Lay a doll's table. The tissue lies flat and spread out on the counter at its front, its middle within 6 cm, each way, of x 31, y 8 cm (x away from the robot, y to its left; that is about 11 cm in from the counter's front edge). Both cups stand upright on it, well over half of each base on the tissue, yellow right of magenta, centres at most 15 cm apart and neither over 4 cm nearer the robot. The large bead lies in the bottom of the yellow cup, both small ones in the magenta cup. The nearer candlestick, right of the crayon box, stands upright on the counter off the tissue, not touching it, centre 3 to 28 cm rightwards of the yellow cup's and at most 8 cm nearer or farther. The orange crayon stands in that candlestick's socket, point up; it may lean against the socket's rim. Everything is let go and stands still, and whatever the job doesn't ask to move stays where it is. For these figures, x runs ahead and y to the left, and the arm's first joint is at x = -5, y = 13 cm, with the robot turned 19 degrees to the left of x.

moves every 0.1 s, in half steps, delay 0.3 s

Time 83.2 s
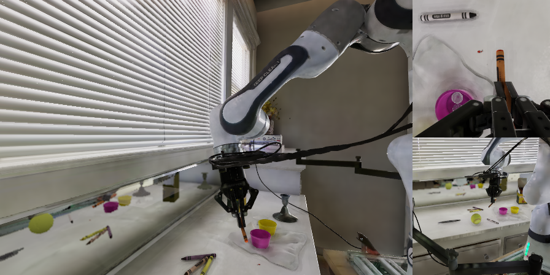C501 R527563388517596477402518500008e606433363

R631428641580538485492
R634426641579540484492
R634424641580540482492
R630426639580538482492
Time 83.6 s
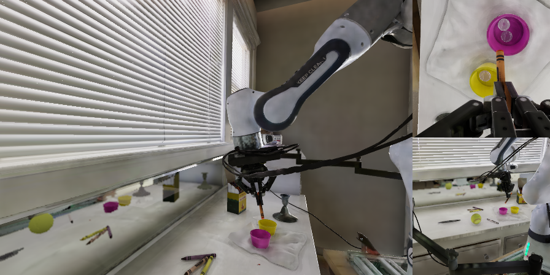C501 R544554408524596511405521525008e623429360

R624428637579536484492
R611436621570532484492
R599444610563528485492
R576472586549522489492
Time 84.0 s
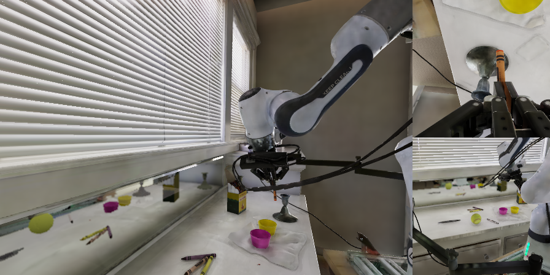C501 R562546428537584540414515548008e631429356

R556498566539518490492
R534514543527512492492
R518520528520506494492
R505508521513504495492
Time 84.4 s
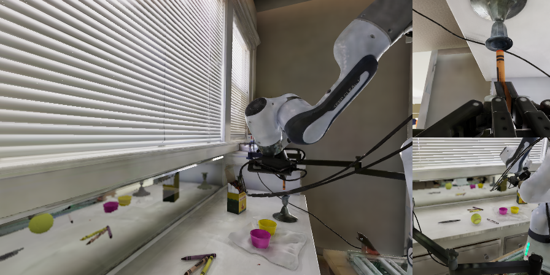C501 R576542442547569555421504562008e630429355

R501496520511502497492
R499488521510500498492
R498482523510500498492
R498480523510500498492
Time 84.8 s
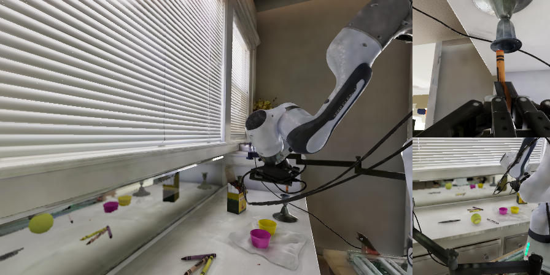C501 R579546444551564557424503565008e626429357

R498480523508500500492
R501484520508500500492
R500488514
R502492507
